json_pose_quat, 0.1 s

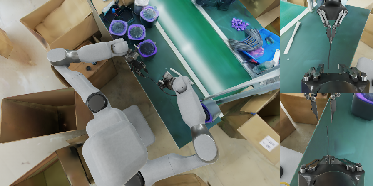R 401 199 99, -17 42 -89, 93 37 0, 2. L 358 289 124, 31 -60 -74, -89 -46 0, 36. Camera 134 -4 1133, 11 19 -97, 87 -50 0
{"right": {"position": [0.401, 0.199, 0.099], "rotation": [0.193, -0.544, -0.806, -0.130], "gripper": 0.002}, "left": {"position": [0.358, 0.289, 0.124], "rotation": [0.186, 0.795, -0.487, 0.309], "gripper": 0.036}}

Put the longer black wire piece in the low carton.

{"right": {"gripper": 0.000}, "left": {"position": [0.364, 0.282, 0.126], "rotation": [0.194, 0.787, -0.501, 0.303]}}
